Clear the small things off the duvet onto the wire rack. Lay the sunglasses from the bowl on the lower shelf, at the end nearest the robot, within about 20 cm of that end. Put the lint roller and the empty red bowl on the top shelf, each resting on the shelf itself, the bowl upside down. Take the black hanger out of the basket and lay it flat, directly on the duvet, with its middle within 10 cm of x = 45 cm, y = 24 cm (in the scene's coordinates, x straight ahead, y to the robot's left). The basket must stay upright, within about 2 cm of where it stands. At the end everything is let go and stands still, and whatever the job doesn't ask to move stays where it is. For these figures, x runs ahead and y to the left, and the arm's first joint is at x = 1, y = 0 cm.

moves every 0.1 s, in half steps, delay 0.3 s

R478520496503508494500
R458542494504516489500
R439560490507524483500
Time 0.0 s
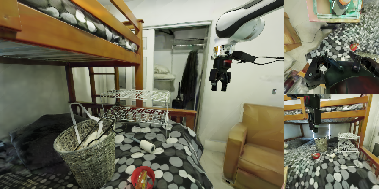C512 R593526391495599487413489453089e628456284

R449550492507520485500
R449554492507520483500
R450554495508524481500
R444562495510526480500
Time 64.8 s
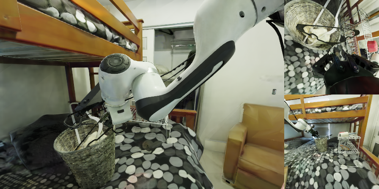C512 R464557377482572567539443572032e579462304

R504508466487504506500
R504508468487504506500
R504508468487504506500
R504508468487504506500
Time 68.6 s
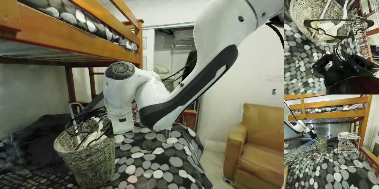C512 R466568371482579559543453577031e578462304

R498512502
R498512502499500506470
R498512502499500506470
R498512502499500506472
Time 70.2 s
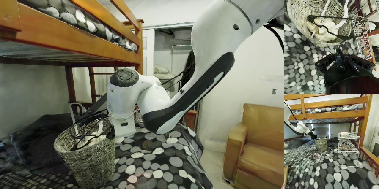C512 R466571372479578559544454577009e577463305

R528400491487500514493
R546380484482500521493
R559374479477498524493
R553404477481498517493
R541438479486496512493
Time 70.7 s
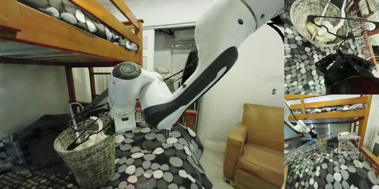C512 R466565373476578558547457577009e581461305

R526466482491496504493
R515484487494496501493
R506486491
R501484494
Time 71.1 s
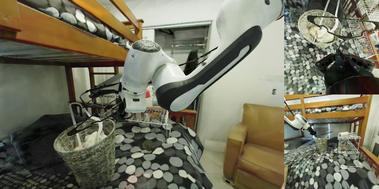C512 R472553371470580552551467579009e595456308

R501482494
R501484496
R502490498
R504496501
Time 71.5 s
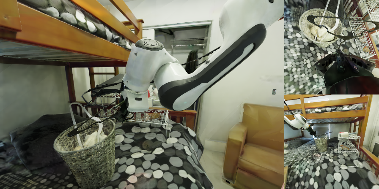C512 R473552370469581551550468580009e597456308

R504502503
R504504503
R502504502
hold
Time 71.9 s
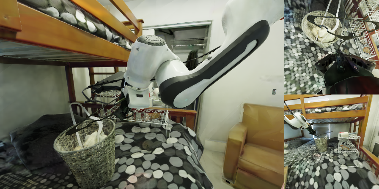C512 R473550370468581550549469581009e598455309

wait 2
R513504476504500503493
R526510450507498505493
R540512428510498510493
R539508436508498510493
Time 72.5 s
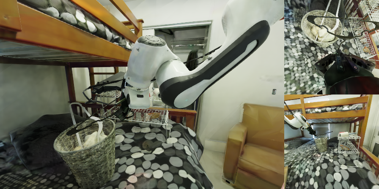C512 R474551369468581550549469581009e599455309

R545506433506500511493
R550506432508500514493
R553510425508500514493
R546508440506500511493
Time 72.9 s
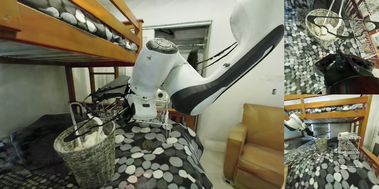C512 R477554361465578552548467581009e603455308

R548514440506502513493
R548518442506504513493
R553526433505504515493
R543520447504504513493
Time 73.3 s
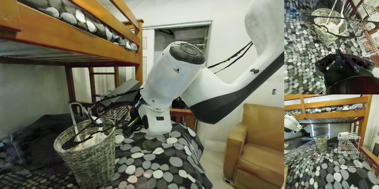C512 R483556350462575554549467581009e610454308

R542528449502506513493
R544534451501508515493
R547546446501510515493
R537536456500508512493
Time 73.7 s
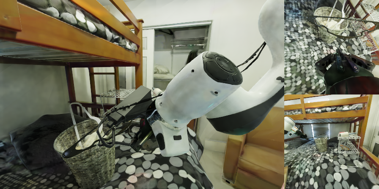C512 R489560342459572556551467579009e615454308

R536544460498510512493
R535550466495512513493
R539564465493514515493
R530554473495512513493
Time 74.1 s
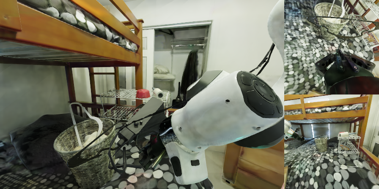C512 R496567335459571558556470577009e617454307

R524564478492514511493
R521572486490516510493
R523586488488518510493
R514572488490514508493
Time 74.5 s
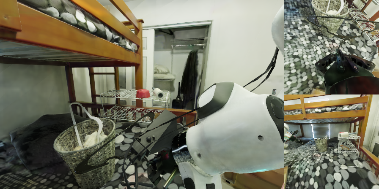C512 R502575331459571558562475574009e615453306

R512580492486514508493
R509586496482516509493
R512596502480520508493
R506580503482516507493
